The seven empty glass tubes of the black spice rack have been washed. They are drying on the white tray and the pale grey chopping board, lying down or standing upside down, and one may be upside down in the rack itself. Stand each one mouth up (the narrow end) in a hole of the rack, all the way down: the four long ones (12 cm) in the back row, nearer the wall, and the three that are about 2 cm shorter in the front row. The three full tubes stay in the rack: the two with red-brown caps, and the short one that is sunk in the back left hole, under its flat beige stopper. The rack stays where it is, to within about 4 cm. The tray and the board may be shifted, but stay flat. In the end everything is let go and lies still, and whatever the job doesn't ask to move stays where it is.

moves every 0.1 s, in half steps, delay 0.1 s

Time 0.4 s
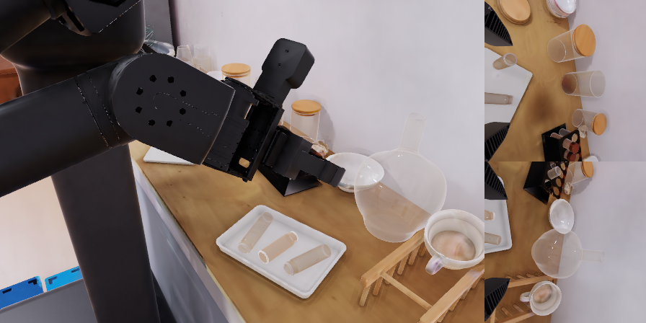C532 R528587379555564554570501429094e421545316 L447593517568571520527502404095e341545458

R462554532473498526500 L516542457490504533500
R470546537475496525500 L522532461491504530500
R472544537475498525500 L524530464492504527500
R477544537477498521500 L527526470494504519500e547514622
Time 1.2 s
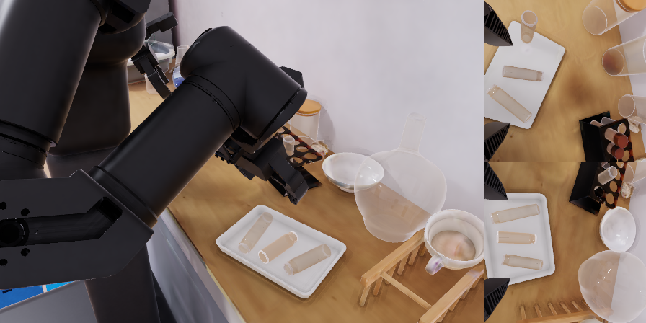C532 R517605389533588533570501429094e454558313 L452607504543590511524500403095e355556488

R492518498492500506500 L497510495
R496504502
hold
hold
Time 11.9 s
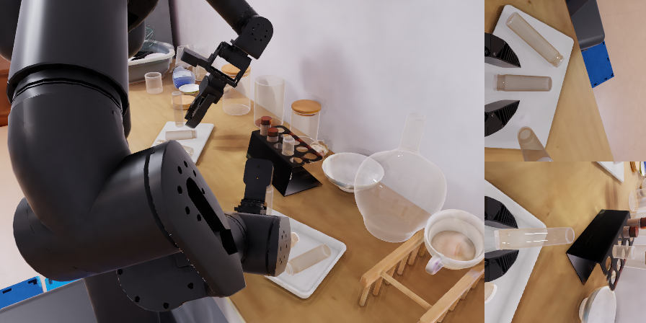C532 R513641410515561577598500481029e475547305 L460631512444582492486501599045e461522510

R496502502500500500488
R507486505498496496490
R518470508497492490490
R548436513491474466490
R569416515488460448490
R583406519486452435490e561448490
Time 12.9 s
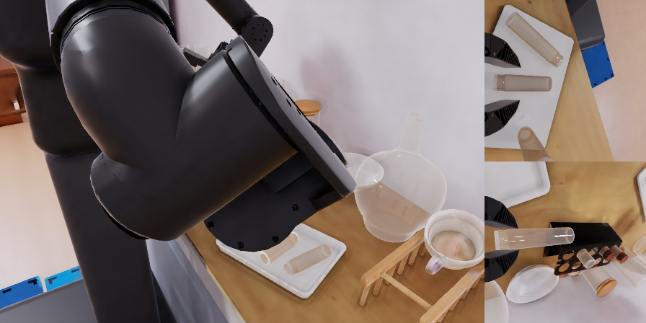C532 R536615415519565574564435541029e493532303 L460631512444582492486501599045e461522510

R544440535480446429490
R535444547482446428490
R529446555482444428490
R522452566481444431490
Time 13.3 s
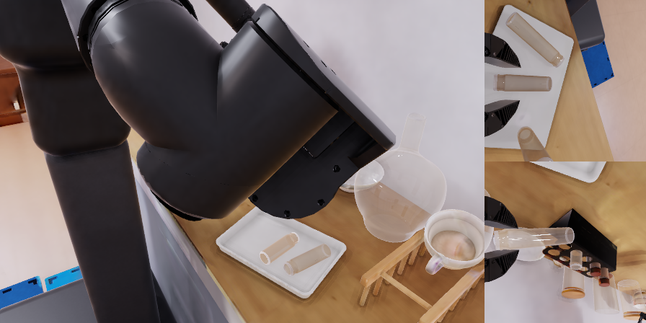C532 R543604424524565572500425566029e499531307 L460631512444582492486501599045e461522510

R521454573483446430490
R512458582483446430490
R506462588482446428490
R499468596483444430490
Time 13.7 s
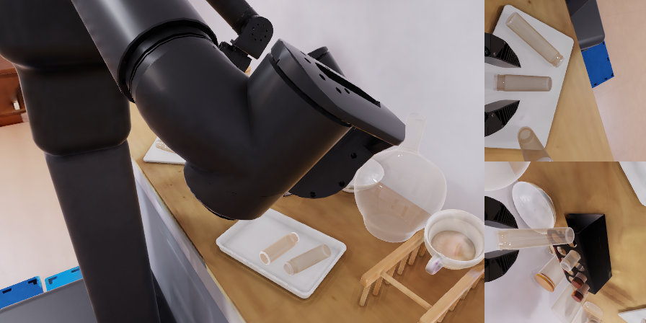C532 R546597439528562574438454563029e505538316 L460631512444582492486501599045e461522510

R494474599481444431490
R493490581485454442490
R491502559489462454490
R491512530493478474490
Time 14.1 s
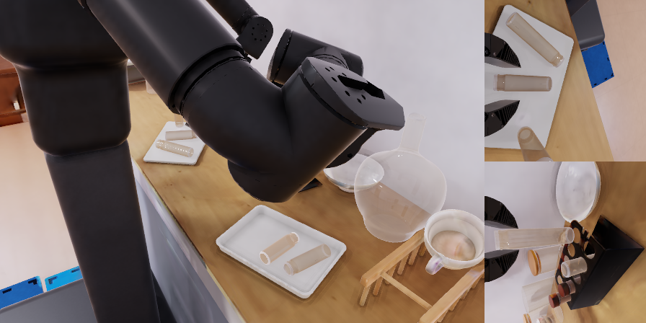C532 R545595456529558576408496538029e511544328 L460631512444582492486501599045e461522510

R495510512497492490490e499510510
R499506503
hold
hold
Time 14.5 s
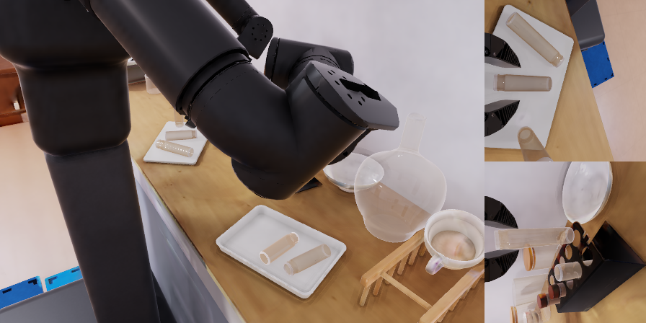C532 R544597457528558577406500535029e512545330 L460631512444582492486501599045e461522510

hold
R496504502
R491508505
R489508506
R492510506
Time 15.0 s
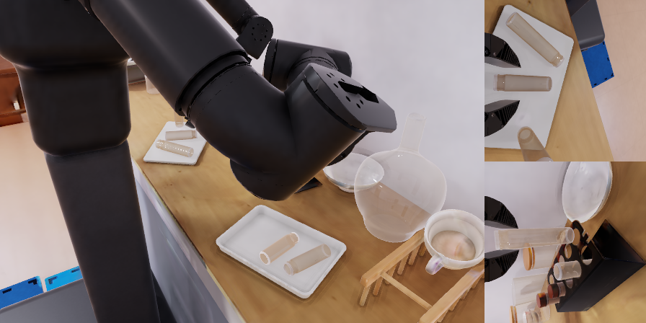C532 R543598458528558577406500535029e512546331 L460631512444582492486501599045e461522510

R497510504
R498510501
R499510498
R497510499
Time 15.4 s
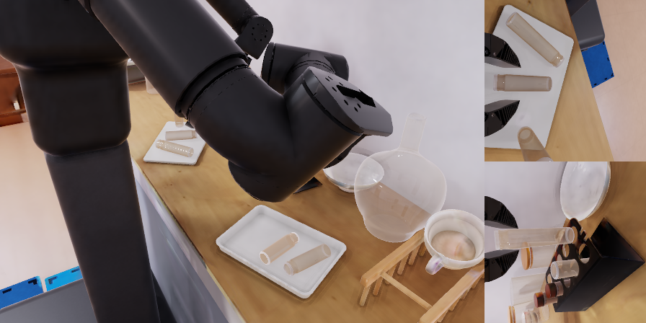C532 R543599458529557577406500535029e511547331 L460631512444582492486501599045e461522510

R497510499
R498510501
R498514501
R497518499
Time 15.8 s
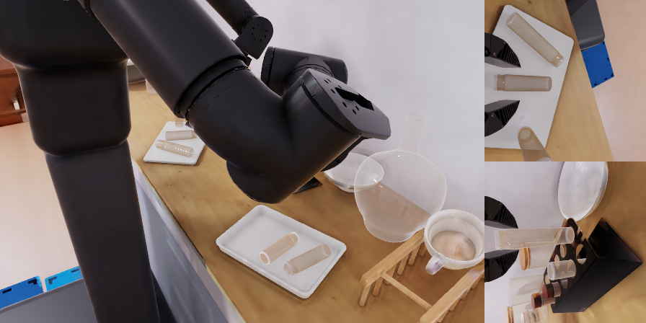C532 R543601458529557577406501535029e511547331 L460631512444582492486501599045e461522510

R497514499
R496506500
R496502502
hold
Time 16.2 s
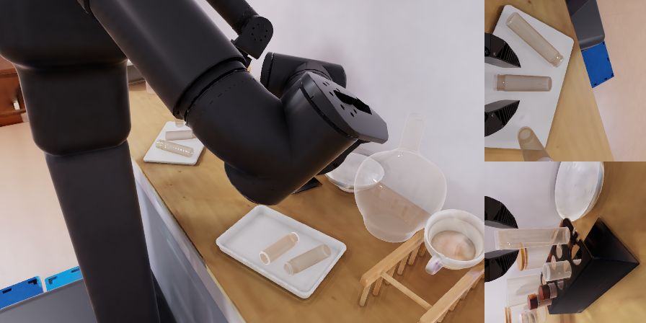C532 R543602458529558577406501535029e511548332 L460631512444582492486501599045e461523509

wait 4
R498508501 L502506499
R500516500501498502490 L504512500
R502530499503498505490 L506528499
R503544496503500505490 L509540500501500502500
R503556496503502505490 L505542497
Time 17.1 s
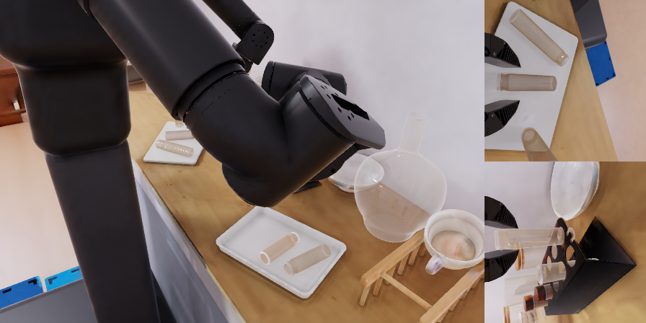C532 R544606458527557578406498534029e510549332 L462635513444582492486501599045e462527506

R503562496503500505490 L502538499
R503550496 L499524503
R504536495 L498514501
R505518497 L497506504502500499470
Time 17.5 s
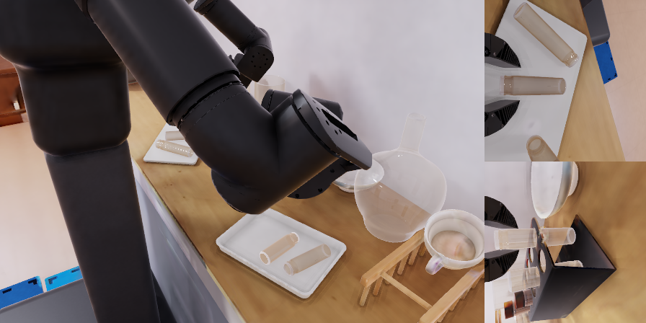C532 R544618458525556579406495534029e507553333 L463641512443582492486500599045e464535498

R505510497 L497502504502500499470
R504504498500502500514 L501500502500500500478
R504502498500502500510 L503500501500500500488
R504500498500500500507 L501500502500500500488
